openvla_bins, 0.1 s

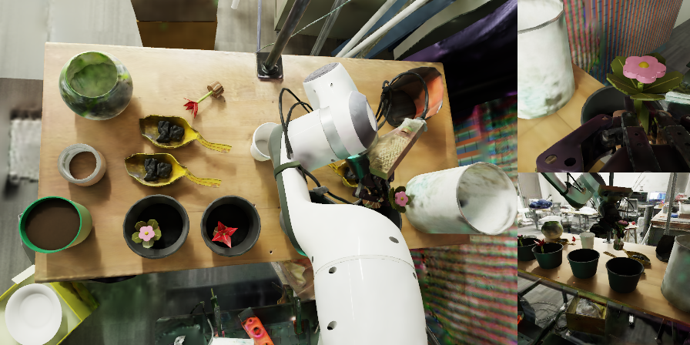R 291 61 725, 53 70 47, -65 70 -30, 8. Camera 842, 21 -16 -97

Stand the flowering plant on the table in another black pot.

128 130 128 127 130 127 0
